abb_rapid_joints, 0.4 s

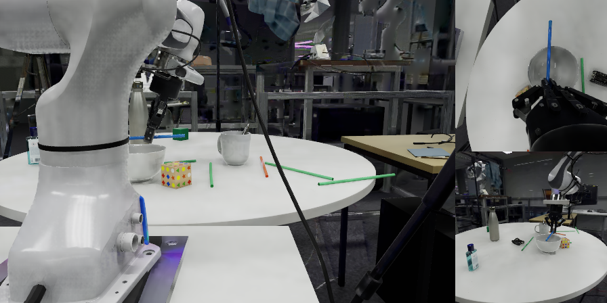R joints -10 7 5 -140 28 137 49, 460 11 113, -7 33 -94, 97 24 1, 8. Camera -490 -190 262, 98 0 -19, 0 -100 0
MoveAbsJ [-10.1,6.6,4.7,-139.5,27.9,137.0,48.9], vmax, fine, tool0;
g_MoveTo 8.2;

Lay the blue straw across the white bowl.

MoveAbsJ [-10.0,10.3,4.9,-138.3,28.7,138.7,47.1], vmax, fine, tool0;
g_MoveTo 7.9;
